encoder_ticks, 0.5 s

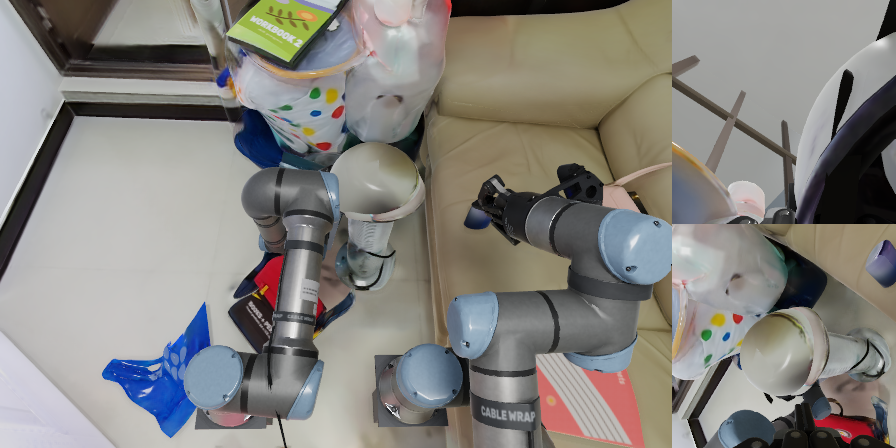R joints -88 -33 -122 -73 101 59, 253 -284 871, 65 21 -73, -56 -52 -65, 0. L joints -96 -170 -91 -21 -78 145, 607 -48 520, 17 -23 96, -68 -74 -6, 8. Camera -139 -8 1492, 49 -2 -87, -1 -100 2
1050,1670,661,1214,3195,2723,0,952,108,1018,1811,1163,3700,8

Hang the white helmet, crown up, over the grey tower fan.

1010,1559,625,1341,3270,2855,0,952,107,1020,1810,1163,3701,0
